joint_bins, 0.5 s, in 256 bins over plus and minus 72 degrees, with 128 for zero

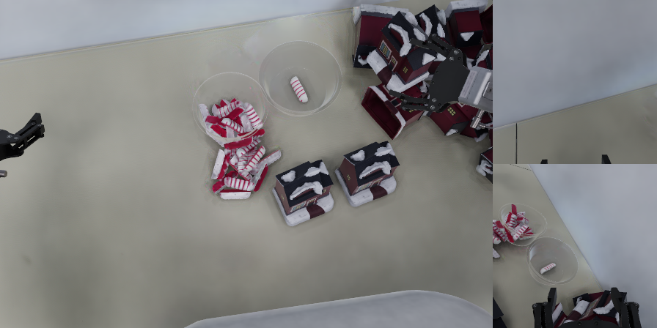R joints 49 89 -85 -103 37 -23 10, 444 -264 190, 67 63 -40, 73 -47 49, 70. L joints 8 19 -21 -118 2 53 -42, 467 318 186, 80 -23 -56, -28 -96 -1, 70. Camera 112 36 855, 32 -6 -94, -17 -98 0

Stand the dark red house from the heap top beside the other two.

146 117 141 136 113 161 170 255 128 128 128 128 128 128 128 255
